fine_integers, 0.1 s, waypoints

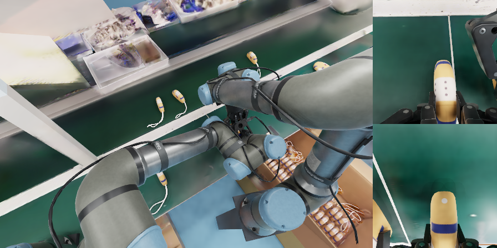R 365 -423 43, -55 -19 -82, 33 -95 0, 27. L 327 -346 44, 54 19 -82, 33 -94 0, 26. Camera 0 -92 822, 50 -10 -86, -19 -98 0
36549,-42334,4319,28629,4830,-9143,2724,32712,-34579,4388,-28592,-4812,-9049,2582

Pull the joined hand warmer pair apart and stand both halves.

36568,-42314,4373,28655,4794,-9030,4,32719,-34594,4357,-28592,-4796,-9109,36
